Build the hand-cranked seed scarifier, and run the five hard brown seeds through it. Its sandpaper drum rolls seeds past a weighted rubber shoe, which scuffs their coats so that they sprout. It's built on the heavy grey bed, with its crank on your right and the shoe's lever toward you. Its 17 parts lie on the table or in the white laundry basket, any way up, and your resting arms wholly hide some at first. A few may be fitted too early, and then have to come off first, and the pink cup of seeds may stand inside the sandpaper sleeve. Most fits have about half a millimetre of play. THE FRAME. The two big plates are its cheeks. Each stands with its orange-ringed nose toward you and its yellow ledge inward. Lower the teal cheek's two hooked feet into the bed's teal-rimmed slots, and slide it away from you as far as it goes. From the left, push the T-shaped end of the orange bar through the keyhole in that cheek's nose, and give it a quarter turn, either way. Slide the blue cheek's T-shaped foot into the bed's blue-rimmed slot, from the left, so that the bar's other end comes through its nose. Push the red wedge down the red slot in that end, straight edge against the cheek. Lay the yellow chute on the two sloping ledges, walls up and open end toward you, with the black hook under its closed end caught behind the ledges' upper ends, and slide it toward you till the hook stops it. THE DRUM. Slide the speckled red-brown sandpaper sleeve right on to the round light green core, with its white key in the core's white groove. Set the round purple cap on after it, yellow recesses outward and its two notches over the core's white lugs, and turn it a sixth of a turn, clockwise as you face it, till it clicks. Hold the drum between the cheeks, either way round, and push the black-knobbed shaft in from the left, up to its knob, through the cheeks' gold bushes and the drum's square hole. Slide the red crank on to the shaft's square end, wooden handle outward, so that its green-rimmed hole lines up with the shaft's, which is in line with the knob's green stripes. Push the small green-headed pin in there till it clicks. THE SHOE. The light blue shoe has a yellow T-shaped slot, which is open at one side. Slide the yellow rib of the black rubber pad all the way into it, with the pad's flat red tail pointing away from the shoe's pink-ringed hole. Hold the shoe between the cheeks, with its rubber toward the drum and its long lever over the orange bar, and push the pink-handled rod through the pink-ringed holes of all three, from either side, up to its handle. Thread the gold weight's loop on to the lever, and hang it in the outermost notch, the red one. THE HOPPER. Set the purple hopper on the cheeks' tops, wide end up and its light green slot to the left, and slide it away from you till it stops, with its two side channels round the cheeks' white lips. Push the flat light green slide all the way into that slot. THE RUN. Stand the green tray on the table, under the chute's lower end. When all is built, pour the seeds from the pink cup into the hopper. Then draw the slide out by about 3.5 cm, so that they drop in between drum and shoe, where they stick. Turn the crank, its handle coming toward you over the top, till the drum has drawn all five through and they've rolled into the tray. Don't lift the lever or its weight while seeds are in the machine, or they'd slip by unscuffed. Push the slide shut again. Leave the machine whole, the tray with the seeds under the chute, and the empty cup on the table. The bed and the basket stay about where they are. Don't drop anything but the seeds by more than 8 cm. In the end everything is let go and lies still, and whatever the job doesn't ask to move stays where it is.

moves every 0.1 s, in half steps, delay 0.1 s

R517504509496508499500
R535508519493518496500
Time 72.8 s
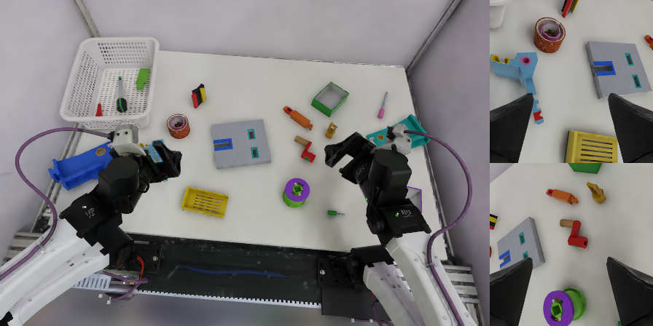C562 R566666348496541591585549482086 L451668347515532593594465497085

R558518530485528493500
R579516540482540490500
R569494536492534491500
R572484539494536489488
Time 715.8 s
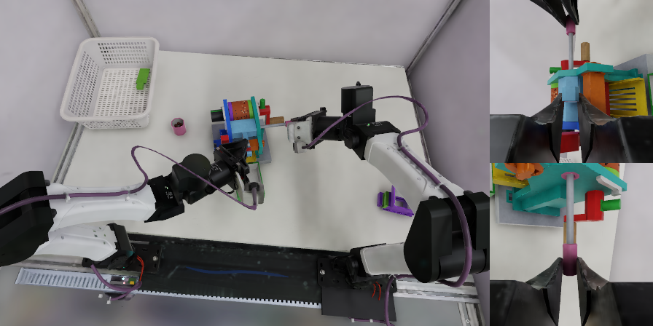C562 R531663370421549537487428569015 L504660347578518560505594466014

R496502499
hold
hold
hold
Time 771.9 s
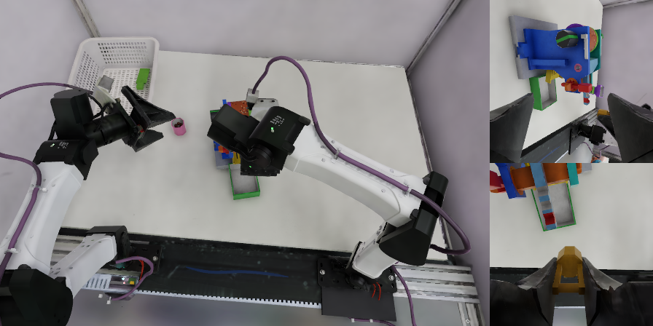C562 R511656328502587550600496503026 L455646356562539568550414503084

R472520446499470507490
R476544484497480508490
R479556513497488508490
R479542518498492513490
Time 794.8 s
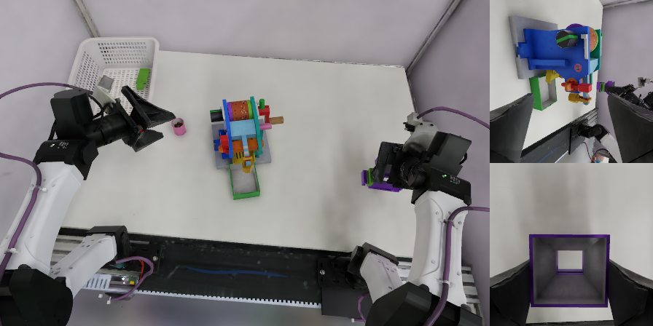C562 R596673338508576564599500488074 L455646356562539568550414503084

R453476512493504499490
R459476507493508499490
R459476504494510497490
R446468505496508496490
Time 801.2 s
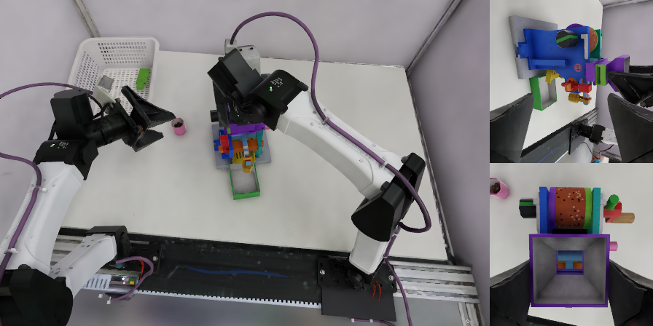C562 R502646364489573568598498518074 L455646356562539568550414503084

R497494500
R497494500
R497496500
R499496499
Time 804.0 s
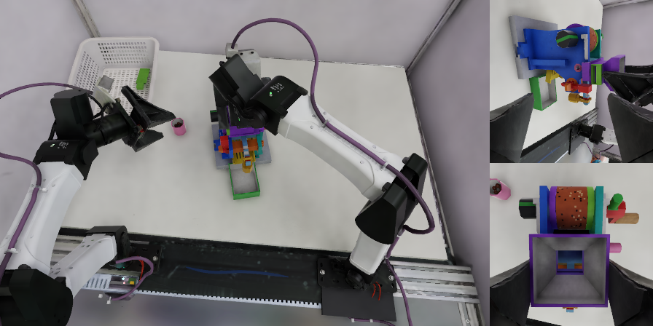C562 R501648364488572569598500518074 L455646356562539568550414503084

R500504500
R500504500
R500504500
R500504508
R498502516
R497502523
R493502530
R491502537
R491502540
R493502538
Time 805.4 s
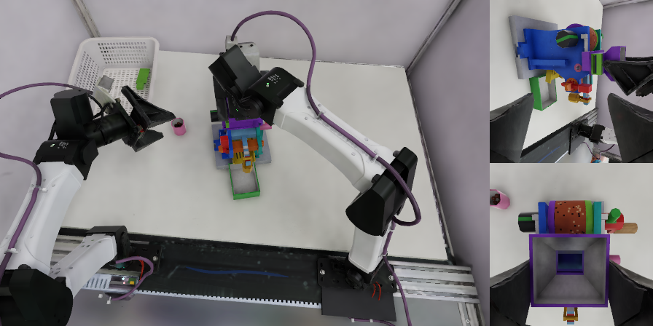C562 R501648370489572569599499516074 L455646356562539568550414503084

R493502532
R491502531
R491502531
R491502531
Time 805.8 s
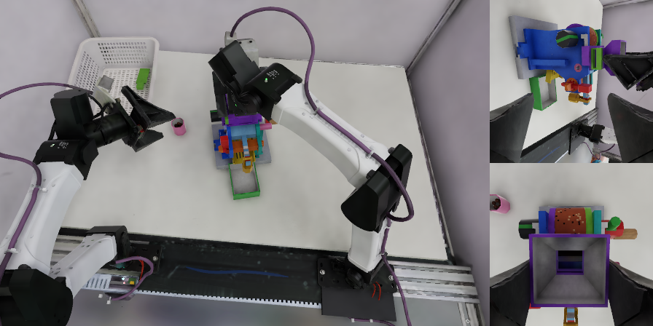C562 R500648372489572569599499516074 L455646356562539568550414503084

R494502525
R494502520
R494502517
R496502516
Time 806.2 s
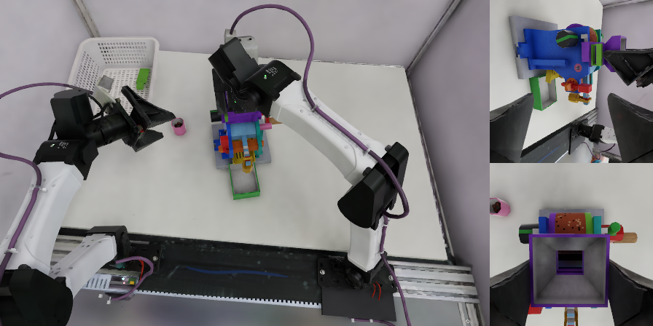C562 R500648374489572569599499516074 L455646356562539568550414503084

R496502516
R496502513
R496502507
R497504503
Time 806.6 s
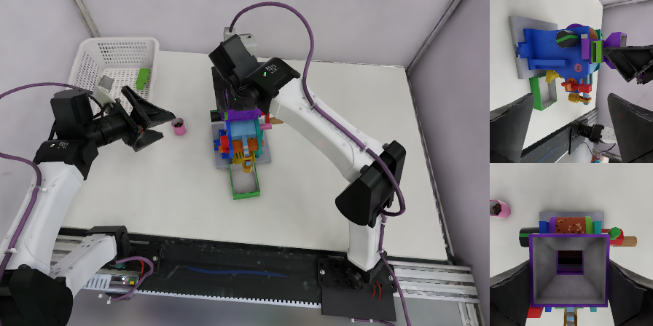C562 R500648376489572569599499517074 L455646356562539568550414503084

hold
hold
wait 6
R499502501500500500514
R497502500500500500513
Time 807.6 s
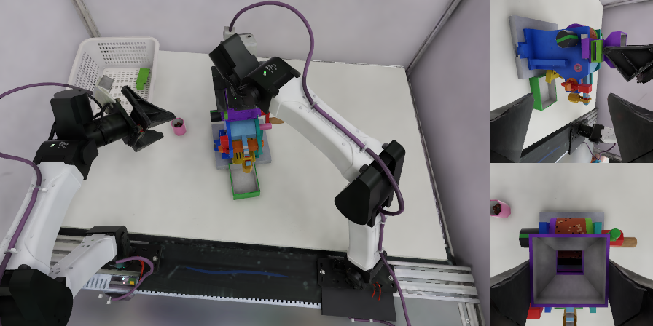C562 R500648376488572569598499517074 L455646356562539568550414503084

R497502500500500500512
R503504497
R506504494
R507502493
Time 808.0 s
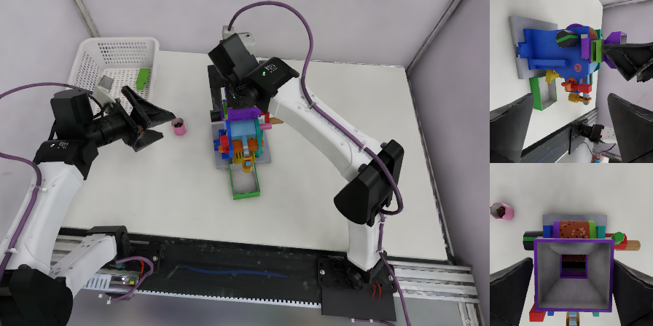C562 R498648376487571569598501518085 L455646356562539568550414503084

R507502493
R507494482
R506484472
R507468459
R510452451
R512436444
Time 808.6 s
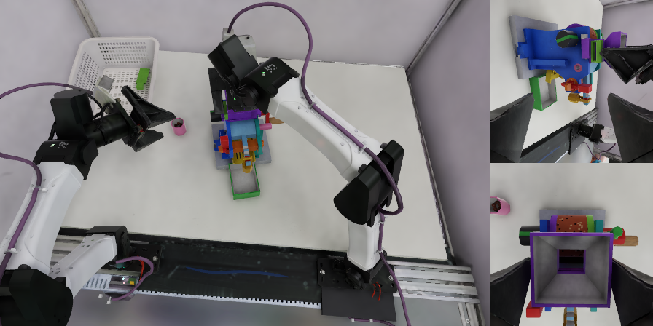C562 R499649373488573567598498519085 L455646356562539568550414503084

R515424441
R519422445506504503500
R520422452507504504500
R519440465507506504500
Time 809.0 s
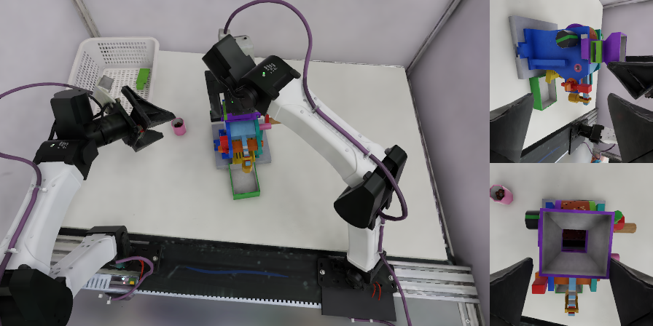C562 R499643367489574566598497520085 L455646356562539568550414503084

R517454475507506504500
R514464483506506503500
R514466486506504503500
R513466487507504504500
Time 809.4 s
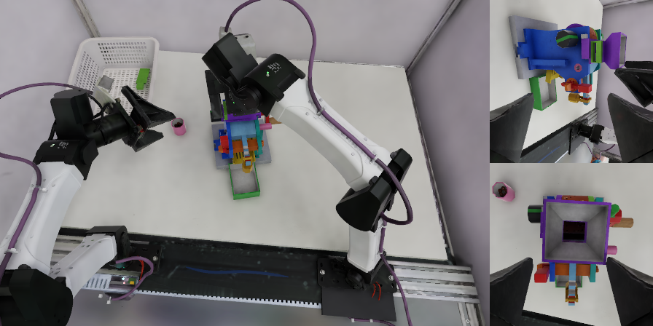C562 R500641366489574566598497519085 L455646356562539568550414503084

R511466489507504504500
R510468490507504504500
R507478493504504504500
R503490497
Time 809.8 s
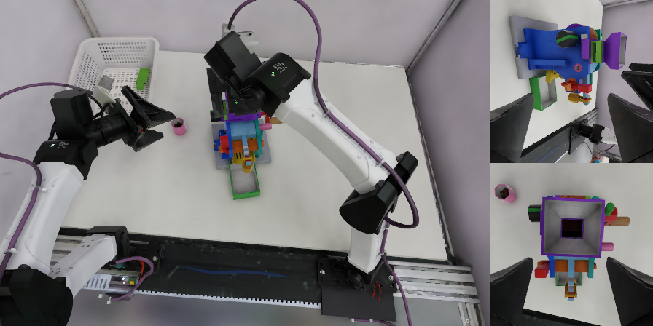C562 R501638364489572568598498518085 L455646356562539568550414503084

R500500500
R499506501
R499504501
R499504501
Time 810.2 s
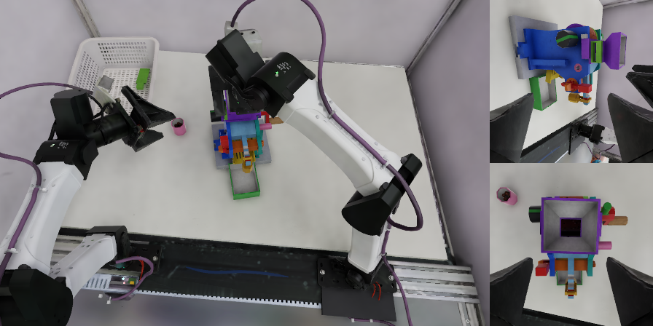C562 R501637364489572569599499517085 L455646356562539568550414503084

R499504501
R499504501
R499504501
R499504501
R499504501
R499504501
R511492489499504507500 L487496518501498510500
R526480475497508517500 L471492537503496520500
R541472459496514527500 L451488556503496531494
R551464444495516535500 L436482569505496540494
R546462452497516537500 L439492560504496538495
R538478468497516540500 L437500553504498541489
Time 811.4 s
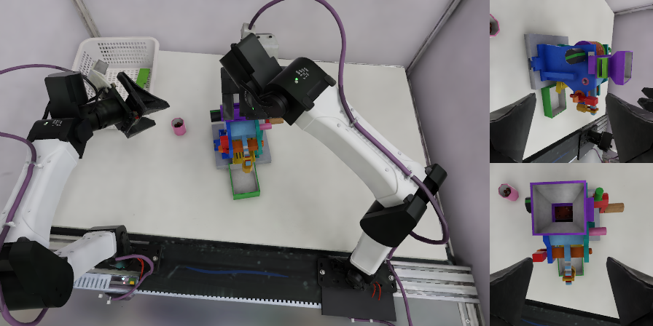C562 R509632356486571569599510510085 L448644366555546570561421504079

R528498480494516540500 L436504552501500544489
R521518487491514537500 L434506553500502542492
R514524497493512535500 L433514557500502542491
R507522507494512537500 L432522556497502542491
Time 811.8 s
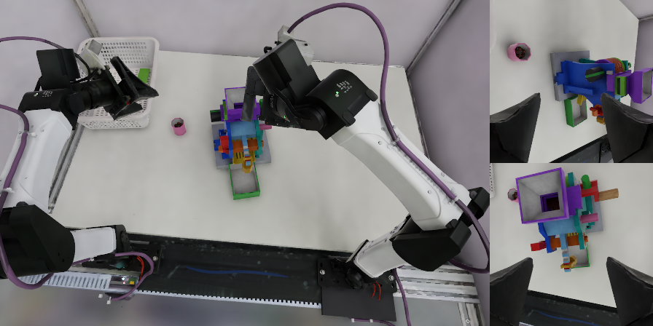C562 R515632353481570569597525501085 L440645375546555570574433503066

R506524511497512537500 L430524557497504542494
R503522514497510534500 L433530563498504541494
R500522514500508531500 L436536563500504540494
R498518516501506530500 L440540565500502540495
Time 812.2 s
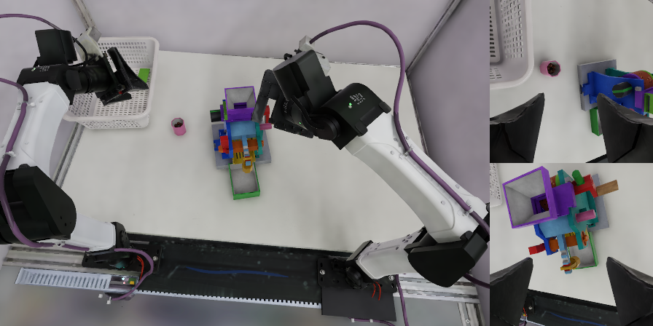C562 R519637353478569568593537493085 L431650385537563568585447502056

R494512514501502524500 L453526549500502531500
R493508513501502521500 L456528552501502530500
R491506511501500518500 L457530556504502530500
R496512507500500517500 L456540569504502533500
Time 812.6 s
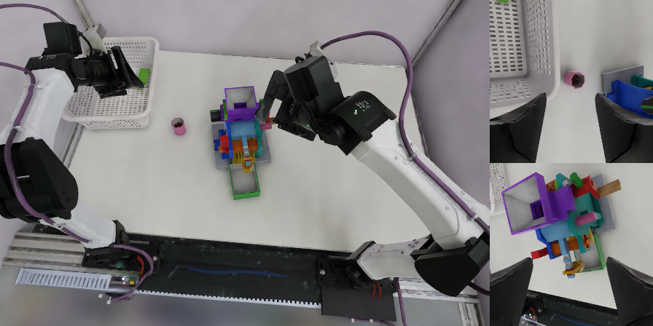C562 R519639355474567569589544491085 L426656393530569566591459502055

R497510506500500514500 L464530558504502527500
R496506504500500511500 L467528561507502527500
R493502504500498508500 L468526565508502528500
R493504504500498506500 L464532577510502530500
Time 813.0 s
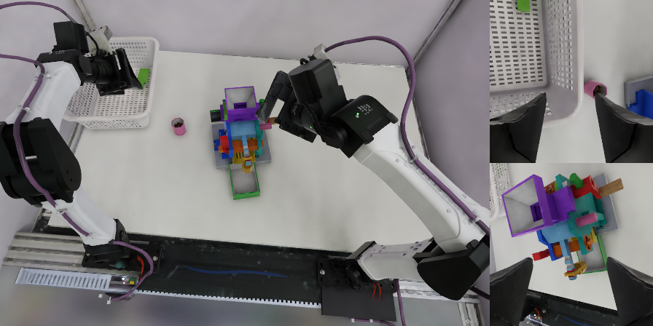C562 R520639355473566570588547490085 L421665400523573565595469502055

R494506503 L471528565508502526500
R494506503 L474534562505502526500
R496506504 L473534563507502527500
R497504503 L471538576510502530500
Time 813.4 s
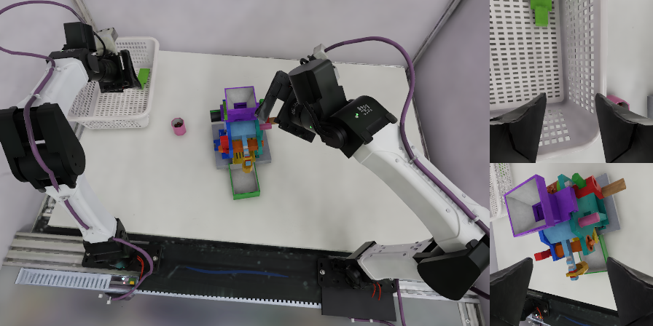C562 R519640355471566569587548490085 L417673408516575564598479501055

L477532562508502526500
L475536558508502526500
L475532561508502526500
L474532568510502527500
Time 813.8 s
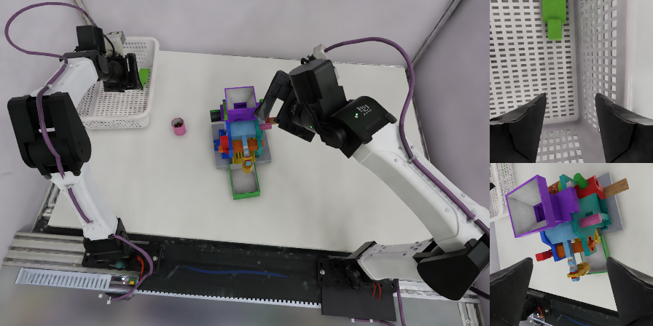C562 R519640355470566569587549491085 L414682414509577563599488500055

L481524555508500523500
L487522544507500518500
L490512541508500514500
L490508544508500511500
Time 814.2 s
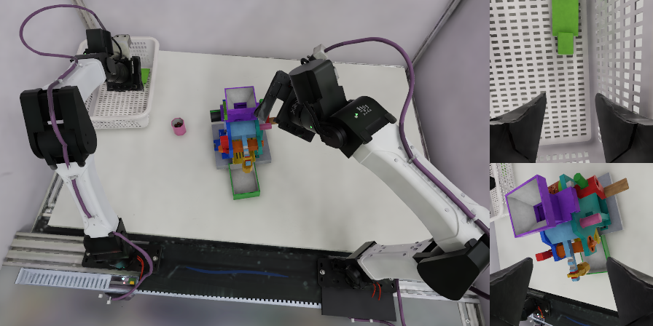C562 R519640355470566569587549491085 L412689419504578563600496499055

L491510542507500510500
L495508535506500509500
L497504531507500507500
L498500530508500506500
